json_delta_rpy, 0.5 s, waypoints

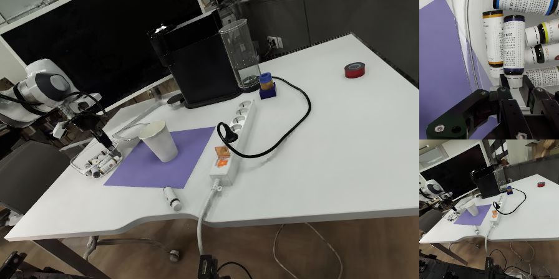R 565 217 40, -6 -11 -99, 58 80 -12, 21. Camera 48 -428 376, 75 39 -53, 20 -90 -38

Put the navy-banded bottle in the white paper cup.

{"arm": {"position": {"x": -3.3, "y": -7.0, "z": 94.7}, "rotation": {"roll": -2.1, "pitch": -1.5, "yaw": -1.9}, "grip": 0.00}}
